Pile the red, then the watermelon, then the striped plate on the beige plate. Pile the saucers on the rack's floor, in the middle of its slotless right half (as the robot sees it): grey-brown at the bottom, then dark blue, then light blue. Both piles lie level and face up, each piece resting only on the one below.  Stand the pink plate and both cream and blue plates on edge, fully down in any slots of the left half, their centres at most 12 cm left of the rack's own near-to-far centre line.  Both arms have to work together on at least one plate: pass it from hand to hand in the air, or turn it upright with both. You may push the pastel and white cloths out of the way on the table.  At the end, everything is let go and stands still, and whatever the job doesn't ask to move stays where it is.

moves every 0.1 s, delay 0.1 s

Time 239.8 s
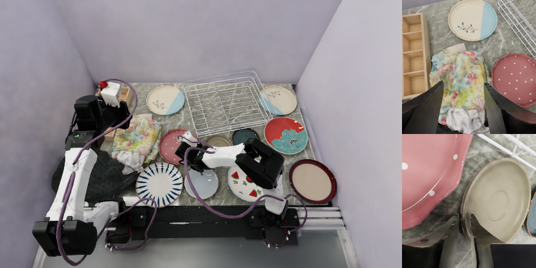C558 R509735368509569571572446543016 L431670378523543587597500475054

hold
hold
hold
hold
R501500500500500500488
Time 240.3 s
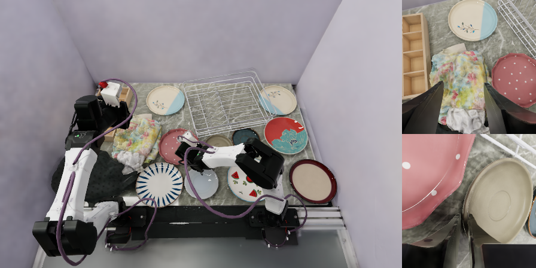C558 R509735368509570571572446544012 L431670378523543587597500475054

R501500500500500500488
R501500500500500500494
R500500500500500500493
R500500500500500500493
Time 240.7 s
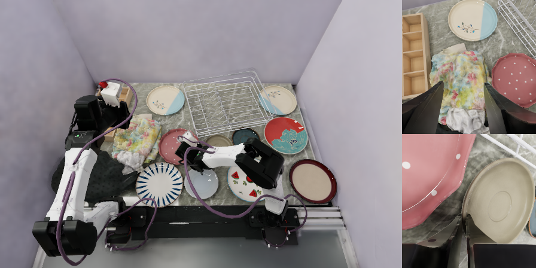C558 R509736368509570571572446544008 L431670378523543587597500475054

R501500500
R500499500
hold
R500500500
R500497499
R500495499
R501490497
R501484495
R501477488
R502471482
R502460478501501500493
R500450477503501500493
R502433476505502500493
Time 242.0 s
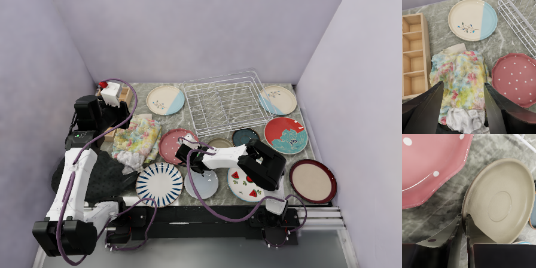C558 R511734362511574567570447547008 L431670378523543587597500475054

R504420476507502499493
R502429486508502500493
R510425491508501499493
R519424495508500496493
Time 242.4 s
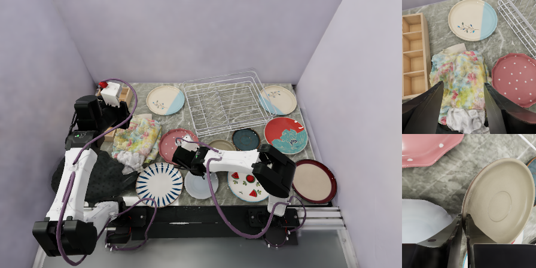C558 R510721354510575565569448549008 L431670378523543587597500475054

R529418507507497494493
R522428510508496496493
R526428520508493496493
R528440529507491495493
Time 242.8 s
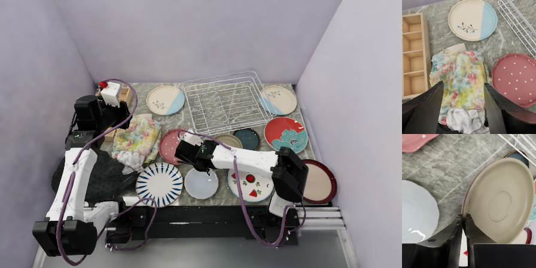C558 R515707353511575565567446551008 L431670378523543587597500475054

R528446537506489494493
R524448540505488497493
R518452543506486499493
R511455546506485501493
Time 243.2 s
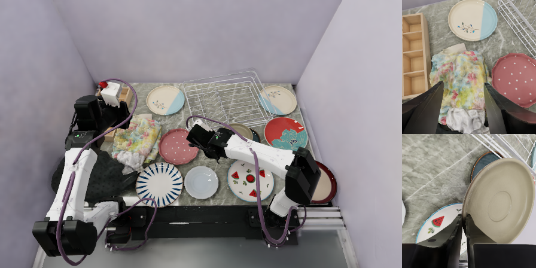C558 R526700362513576563560443556008 L431670378523543587597500475054

R507456548507484503493
R505458551508484504493
R503459553509484505493
R501461553510484505493
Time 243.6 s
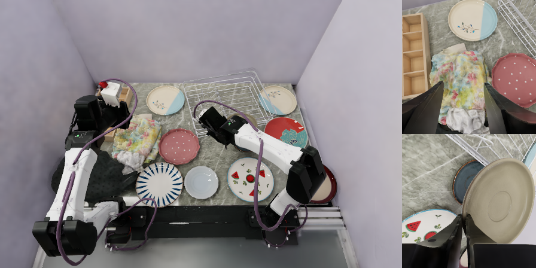C558 R532697373508580560554446565008 L431670378523543587597500475054

R500465555510484506493
R499471558510484506493
R499476558509484505493
R499480558510484506493
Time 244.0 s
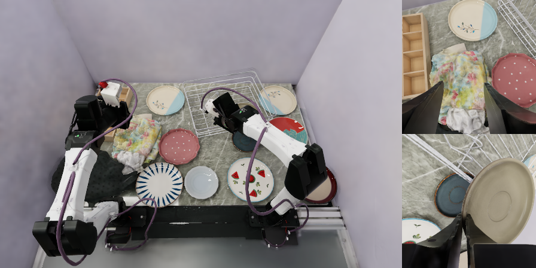C558 R537697385499581558549449571008 L431670378523543587597500475054

R498480558511484507493
R498479558512484507493
R499480559513485508493
R500482560514486508493
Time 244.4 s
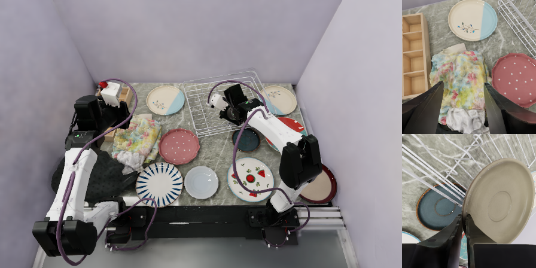C558 R542702397490584554543455578008 L431670378523543587597500475054

R500482558515487508493
R501485557516490508493
R502485557517492509493
R503485556517494509493
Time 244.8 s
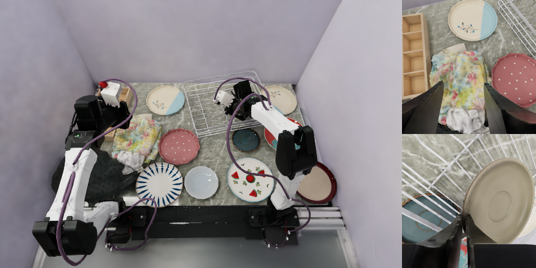C558 R546710407482584551540459582008 L431670378523543587597500475054

R504484553518497508493
R503480550518499507493
R499474545519499506493
R495473538518498504493
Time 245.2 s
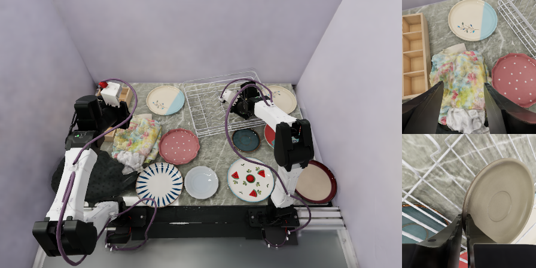C558 R552718414478583551543461581008 L431670378523543587597500475054

R492474533517498503493
R491476529516497502493
R493477526515498502493
R493479523514498501493
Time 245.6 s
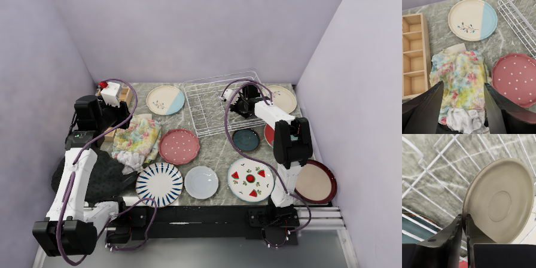C558 R552719418476581554544459580008 L431670378523543587597500475054

R494482521513498501493
R495484519513498501493
R495487519512498501493
R495486518512498501493
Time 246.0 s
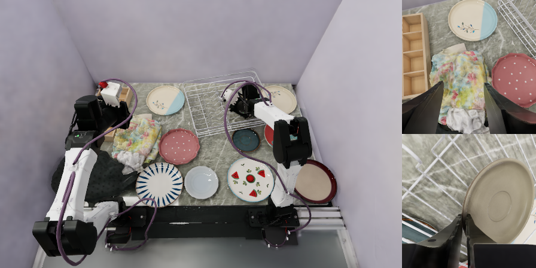C558 R551721418476580555545458579008 L431670378523543587597500475054

R495482520512498501493
R495478520513498501493
R495476520512498500493
R495476519512498500493
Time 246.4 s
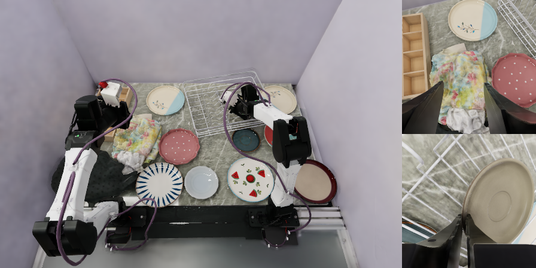C558 R551723418475580555544459579008 L431670378523543587597500475054

R495476519512498500493
R496475519512498500493
R496476518511498500493
R496478515510499501493
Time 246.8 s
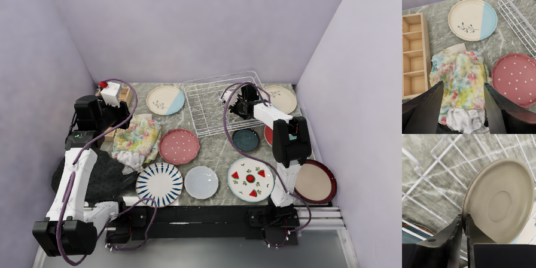C558 R551722420475578557544456579008 L431670378523543587597500475054

R497481512508500501493
R497483509506500501493
R498486505504500501493
R498488503
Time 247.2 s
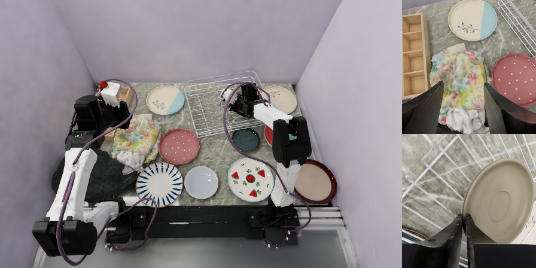C558 R550720422474575561543453577008 L431670378523543587597500475054

R498489502
R498489502
R498489502
R499491501
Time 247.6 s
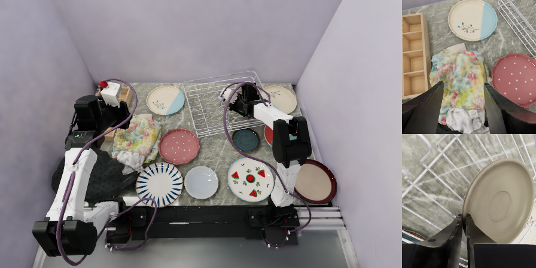C558 R550719423474574562543452576008 L431670378523543587597500475054

R499495500
hold
R501504498
R501505498
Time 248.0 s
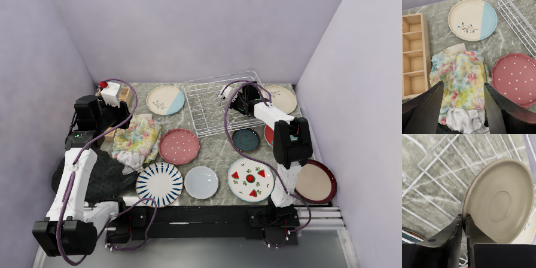C558 R550716423473573564543450575008 L431670378523543587597500475054

R501505498
R501505498
R501505499
R501505498
R501504498
R501504499
R501504499
R501512497496500500493
R501519496494501501493
R500525496494501502493
R500528497494501502493
R501531497494501501493
R501529497494500501493
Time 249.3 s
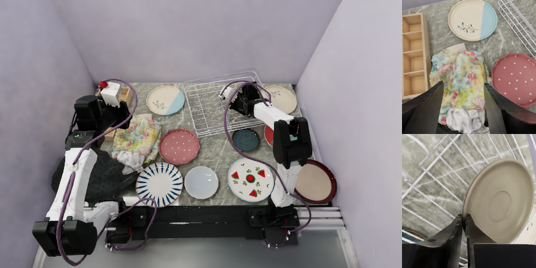C558 R550718423474574562544452576008 L431670378523543587597500475054

R501527498496500501493
R501526498497500501493
R501527498497500501493
R501528497497500501493
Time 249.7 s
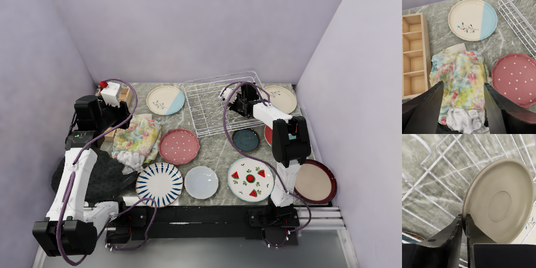C558 R550720423474574562544453576008 L431670378523543587597500475054

R502531495496500501493
R502532494495500501493
R502530495495500501493
R502527495496500501493
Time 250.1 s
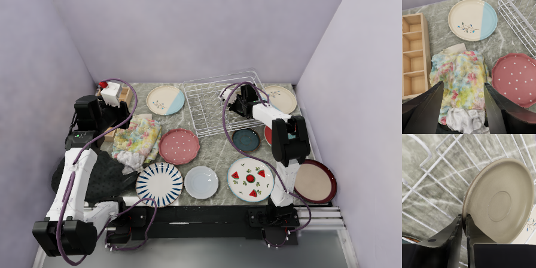C558 R550722424474574562544452576008 L431670378523543587597500475054

R502525495496500501493
R502523495496500501493
R502523494496500501515
R503523494496500501515
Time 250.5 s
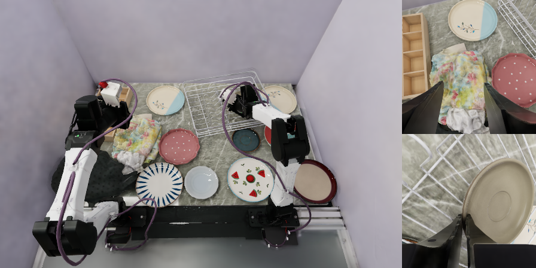C558 R549723424473574562544453576008 L431670378523543587597500475054

R502522494496500500514
R502521492495500500500
R502518491494500500500
R502511492495500500500
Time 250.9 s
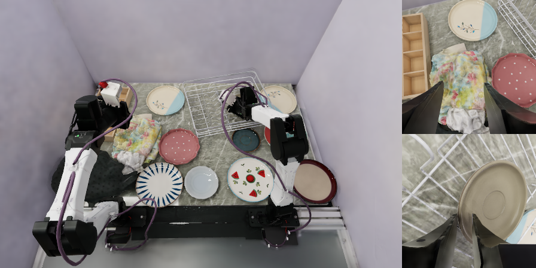C558 R549726424473574562544453576021 L431670378523543587597500475054

R501504495
R500501496
R500501496
R500501496
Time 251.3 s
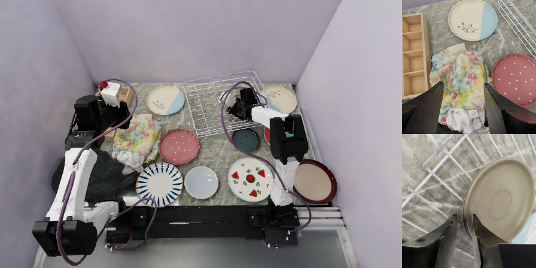C558 R550728423472575560544454577021 L431670378523543587597500475054

R500500497
hold
hold
hold
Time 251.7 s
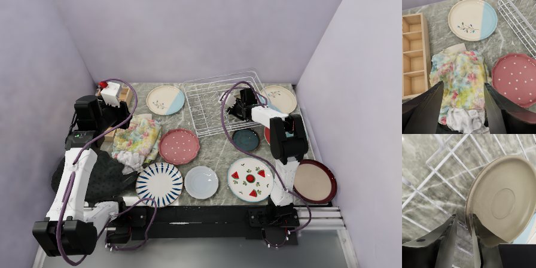C558 R550728422473576559545455578021 L431670378523543587597500475054

R499496498
R499494497
R498489495
R498484493
R496476490
R494467489
R492455491501501500500
R491444494502502499500
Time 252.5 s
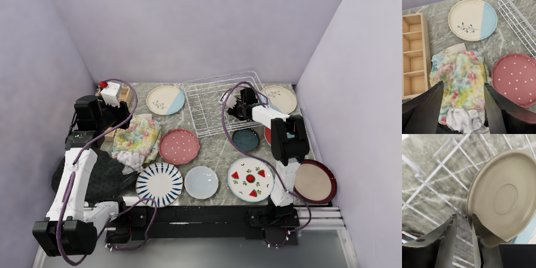C558 R550727419473578556545459579022 L431670378523543587597500475054

R490430491501504499500
R491420485500506498500
R494421469499508498500
R495428455498509498500
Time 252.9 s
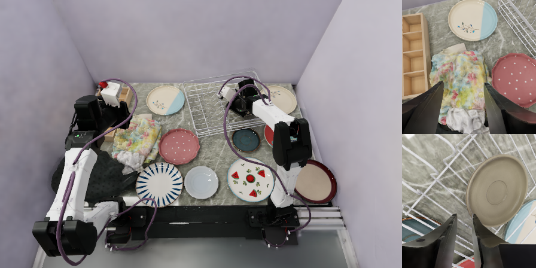C558 R546713416474580554547462579022 L431670378523543587597500475054

R499448447498509498506
R500463448499509498506
R502476452500509498500
R504494451499509497500
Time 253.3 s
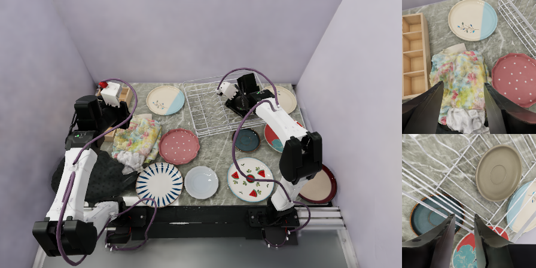C558 R544696402477581554552463577027 L431670378523543587597500475054

R503504453500509498500
R503508456502508498500
R501514464505508499500
R499518474508508501500
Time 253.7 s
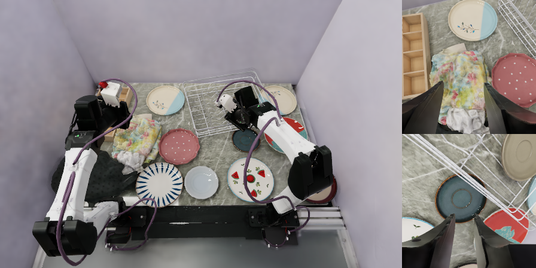C558 R544700385482585550556467576027 L431670378523543587597500475054

R497522482510509502500
R495525490512509503500
R493525496513508503500
R492525500515508504500
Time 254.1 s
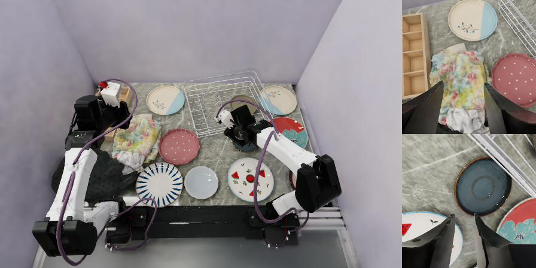C558 R544712373486586550560467573027 L431670378523543587597500475054

R492511507514506504500
R492508510515506505500
R491504513515506505500
R492506511514505504500
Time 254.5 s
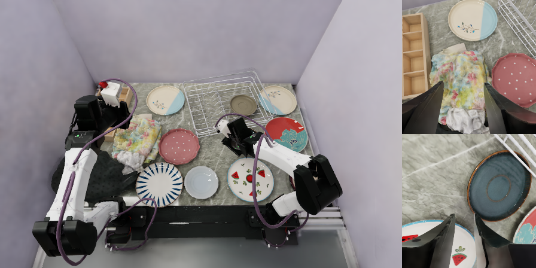C558 R543721370487584553563465569027 L431670378523543587597500475054

R496506512512504503500
R498504516511503502500
R500504517510502502500
R502505516508502501500
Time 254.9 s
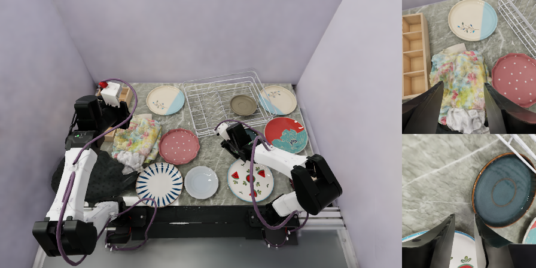C558 R542725370486580558565464566027 L431670378523543587597500475054

R503506514507502500500
R503505514506501499500
R503505513506501499500
R504506512506500499500
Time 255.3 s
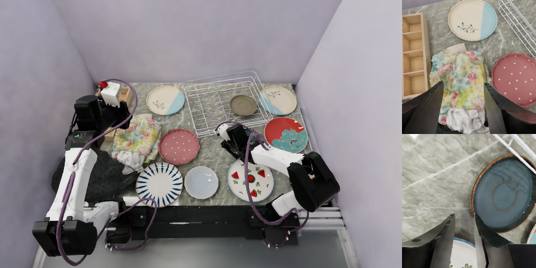C558 R543728371486579559567463565027 L431670378523543587597500475054

R504505511506500499500
R503503510505500499500
R500500510505499499500
R499498510505499499500
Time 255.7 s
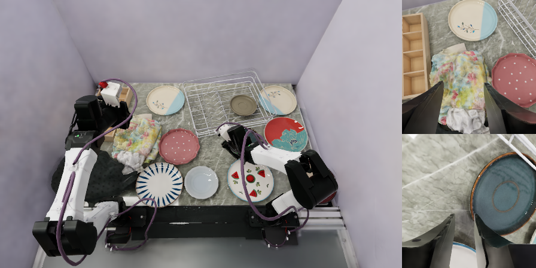C558 R544730372487579559568463564027 L431670378523543587597500475054

R500497509505499499500
R500497509505499499500
R500497509505499499500
R500498508505499499500
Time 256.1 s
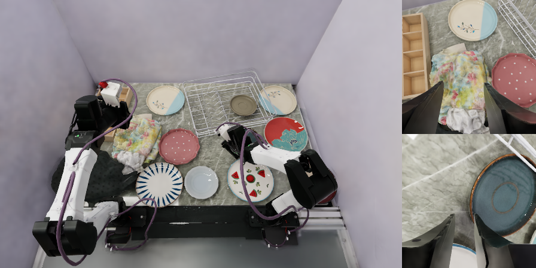C558 R543730373486579560567463564027 L431670378523543587597500475054

R501499505503500499500
R502500503
R502499501
R502500500
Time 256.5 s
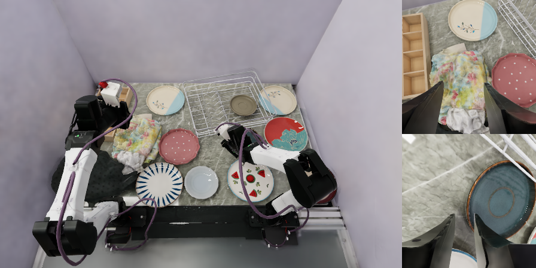C558 R543729375486577563567461563027 L431670378523543587597500475054

hold
hold
hold
hold
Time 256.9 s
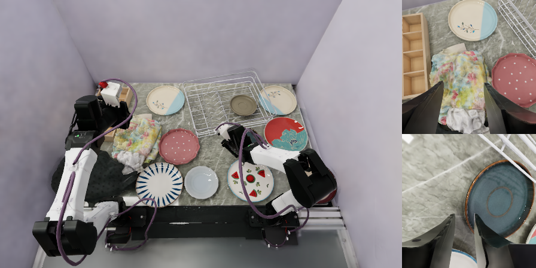C558 R543729375487576563567460563027 L431670378523543587597500475054

R501503500
R502505500500500500500
R503509501
R503511502
R502510504
R501508505
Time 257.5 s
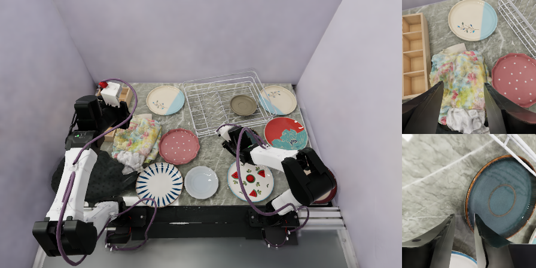C558 R545732374488577562567460562027 L431670378523543587597500475054

R499506506
R498505505502498502500
R498505504501498502500
R498505503
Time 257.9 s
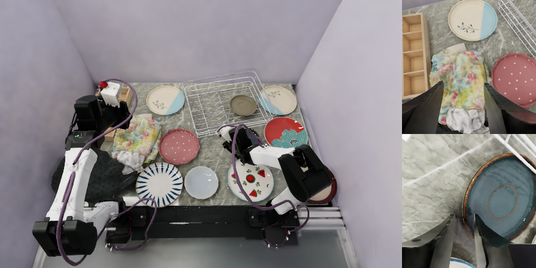C558 R546735375489577563567459562027 L431670378523543587597500475054

R497503503501498502500
R496503501500498502500
R496503499499497502500
R496503498498498501500
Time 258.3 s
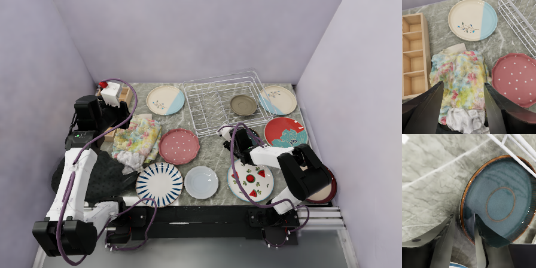C558 R547735377489575565567458561027 L431670378523543587597500475054

R496503498498498501500
R496503498498498501489
R497503498498498501489
R497503498499498501492
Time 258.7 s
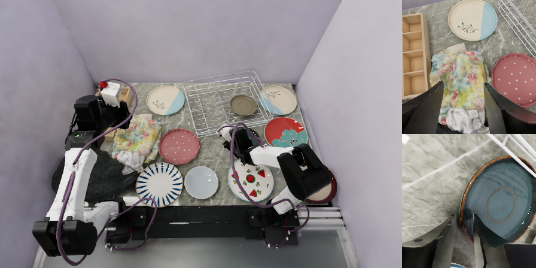C558 R546735377488576564567459561021 L431670378523543587597500475054

R498501499
hold
hold
R500501499500500500494
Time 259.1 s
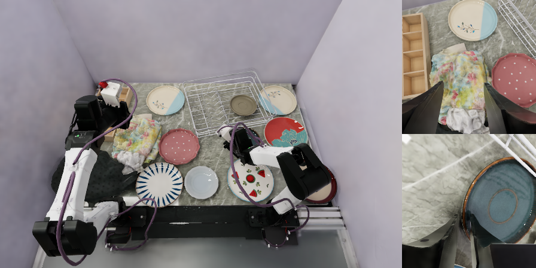C558 R546736377487576564567459562017 L431670378523543587597500475054

R500501499499500500494
hold
hold
hold
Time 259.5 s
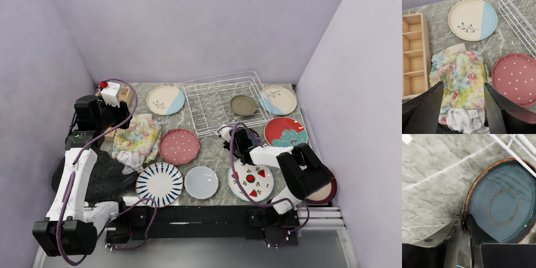C558 R545736377486576564566459563012 L431670378523543587597500475054

hold
R501500499500500500488
R500500499500500500488
R500500499499500500494
R501500499500500500495
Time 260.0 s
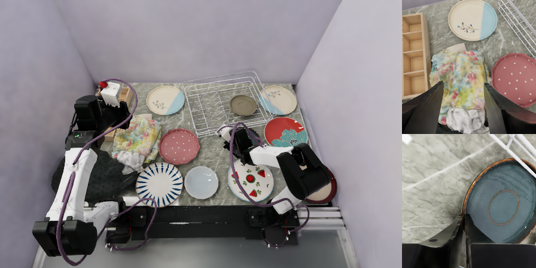C558 R546736377486576564566459563006 L431670378523543587597500475054

R501500499500501500495
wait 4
R501499499
R501497499
R502492495
R504488492
R507483483
R510478477
R509469475503499500495
R507462476505498501495
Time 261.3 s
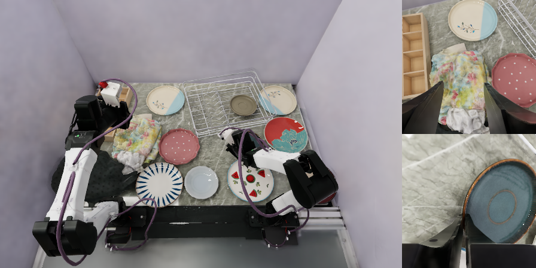C558 R549734370488578561567461563006 L431670378523543587597500475054

R506449475507496501495
R509441470507495501496
R510431475507494500496
R510426482507493499496
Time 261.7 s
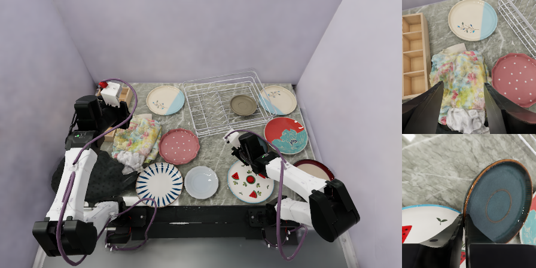C558 R552721361484575564566460563005 L431670378523543587597500475054

R506422503506492498496
R503417521508490498496
R500423541509490499496
R498431553509489498496
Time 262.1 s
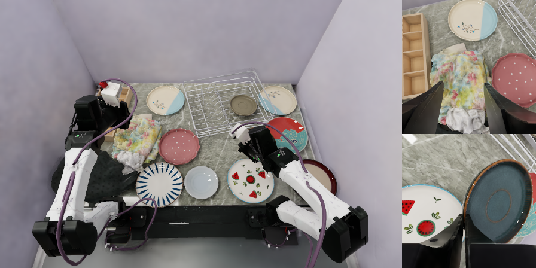C558 R554701359481574565564459566005 L431670378523543587597500475054

R494448557508489498496
R491457557508489499496
R490461555510490499496
R491463542511491500496
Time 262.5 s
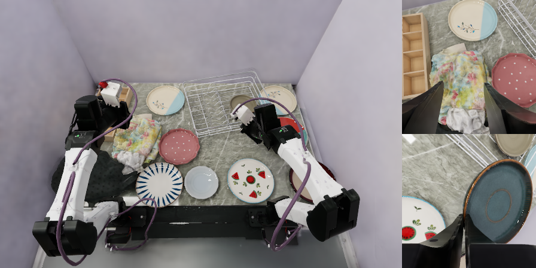C558 R555693373479576562560460570005 L431670378523543587597500475054

R491466546512492500496
R491469550512493501496
R490470560512493501496
R491470551513494501496
